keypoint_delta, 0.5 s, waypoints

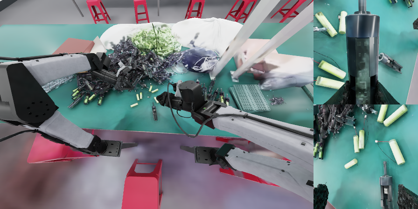R 17 437 216, -67 59 45, 68 73 7, 70. L -165 437 302, 78 63 -7, 39 -56 -73, 24. Camera 563, -3 92 39, 100 3 0

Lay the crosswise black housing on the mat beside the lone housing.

R527479508498360506421409531 L544484458533411520561396474
